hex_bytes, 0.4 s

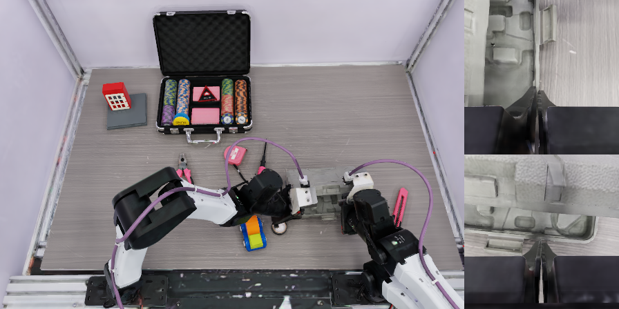R 273 925 344, -11 69 72, 99 -1 16, 0. L 158 938 346, 86 50 6, 7 1 -100, 4. Camera 971, -2 87 49, 100 2 0

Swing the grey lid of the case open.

A2481983C8047E87F5FFF800800800800800800FFF
